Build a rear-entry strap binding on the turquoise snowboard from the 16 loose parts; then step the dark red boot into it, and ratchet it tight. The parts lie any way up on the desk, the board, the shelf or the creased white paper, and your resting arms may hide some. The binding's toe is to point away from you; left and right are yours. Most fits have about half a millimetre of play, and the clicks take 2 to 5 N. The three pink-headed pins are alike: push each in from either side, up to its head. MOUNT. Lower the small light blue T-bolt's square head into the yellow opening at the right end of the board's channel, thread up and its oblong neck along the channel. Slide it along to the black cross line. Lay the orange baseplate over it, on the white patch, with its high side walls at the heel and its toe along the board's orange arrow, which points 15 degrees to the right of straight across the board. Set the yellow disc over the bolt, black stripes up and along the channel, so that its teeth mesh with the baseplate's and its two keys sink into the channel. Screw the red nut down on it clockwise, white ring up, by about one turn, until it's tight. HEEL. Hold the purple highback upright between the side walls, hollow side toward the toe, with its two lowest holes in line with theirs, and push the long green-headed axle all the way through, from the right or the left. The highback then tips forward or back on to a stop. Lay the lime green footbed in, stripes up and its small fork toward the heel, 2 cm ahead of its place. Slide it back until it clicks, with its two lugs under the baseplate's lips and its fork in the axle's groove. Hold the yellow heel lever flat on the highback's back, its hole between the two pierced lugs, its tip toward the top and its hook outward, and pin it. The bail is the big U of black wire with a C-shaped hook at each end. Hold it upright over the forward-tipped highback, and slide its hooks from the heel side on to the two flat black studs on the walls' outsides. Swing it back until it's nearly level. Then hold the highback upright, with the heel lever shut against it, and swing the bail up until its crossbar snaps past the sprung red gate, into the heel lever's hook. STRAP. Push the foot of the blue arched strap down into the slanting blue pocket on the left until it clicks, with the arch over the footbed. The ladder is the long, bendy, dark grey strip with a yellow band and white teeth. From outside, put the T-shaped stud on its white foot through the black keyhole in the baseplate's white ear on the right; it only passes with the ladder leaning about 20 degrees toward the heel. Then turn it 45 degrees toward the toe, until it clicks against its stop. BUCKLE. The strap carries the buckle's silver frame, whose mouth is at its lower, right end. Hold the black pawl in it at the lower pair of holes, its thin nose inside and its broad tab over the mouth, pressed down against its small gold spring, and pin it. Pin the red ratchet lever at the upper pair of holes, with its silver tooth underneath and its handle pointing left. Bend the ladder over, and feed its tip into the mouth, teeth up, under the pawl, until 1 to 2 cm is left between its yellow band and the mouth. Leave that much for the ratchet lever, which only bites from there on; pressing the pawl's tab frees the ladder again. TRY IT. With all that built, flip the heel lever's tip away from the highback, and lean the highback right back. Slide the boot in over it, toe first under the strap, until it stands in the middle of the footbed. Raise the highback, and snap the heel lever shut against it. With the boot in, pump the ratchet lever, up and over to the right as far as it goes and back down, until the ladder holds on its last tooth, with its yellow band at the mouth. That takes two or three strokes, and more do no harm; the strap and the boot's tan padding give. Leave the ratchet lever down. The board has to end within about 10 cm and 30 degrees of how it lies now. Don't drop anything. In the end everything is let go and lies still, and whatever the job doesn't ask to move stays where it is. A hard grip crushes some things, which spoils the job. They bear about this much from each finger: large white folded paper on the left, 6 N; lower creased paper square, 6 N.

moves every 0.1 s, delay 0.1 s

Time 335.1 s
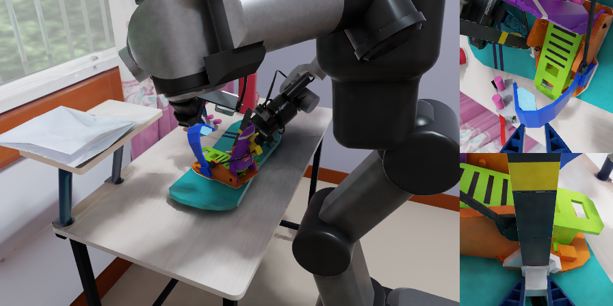C529 R502641500428545447431466564015e592556546 L482596463526575560473566430015e482522360

R499501503
R499501503
R500501503
R500501503
R500500503
R500500502
R498500501501500501490
R497500499502501502490
R496500498503501503490
R500500500500500500490
R500500500500500500490
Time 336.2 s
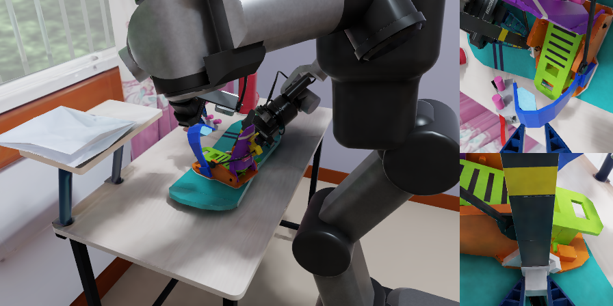C529 R501641500427545448432464564015e593557545 L482596463526575560473566430015e482522360

hold
hold
hold
R499499499
